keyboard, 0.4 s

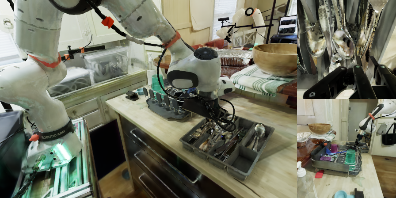R 236 427 614, 21 93 31, -72 -7 69, 15. Camera 495, -4 44 90, 100 10 0

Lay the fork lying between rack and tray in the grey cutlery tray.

> f9 x15
